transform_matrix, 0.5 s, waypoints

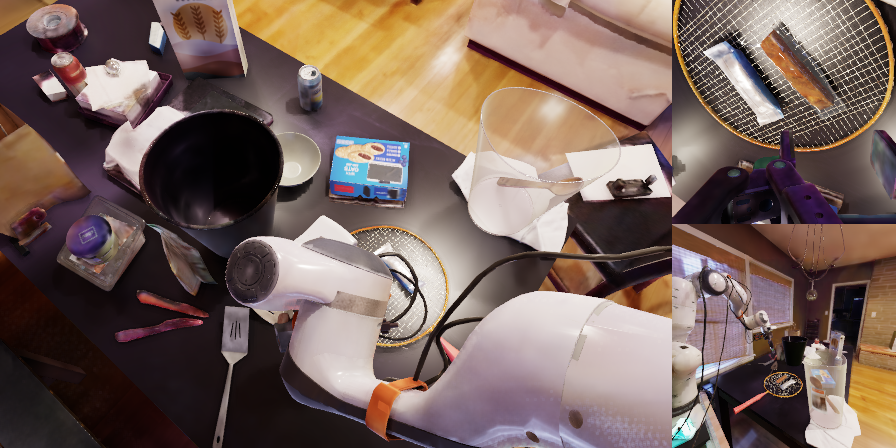R 569 70 221, 4 -40 -91, 58 75 -31, 48. Camera 373 244 959, 35 -30 -89, -65 -76 0
matrix: -0.814 0.579 0.039 0.569 0.517 0.755 -0.404 0.070 -0.263 -0.308 -0.914 0.221; gripper: 0.048

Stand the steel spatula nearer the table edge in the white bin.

matrix: -0.669 0.693 0.270 0.552 0.523 0.697 -0.491 0.259 -0.528 -0.187 -0.828 0.134; gripper: 0.047
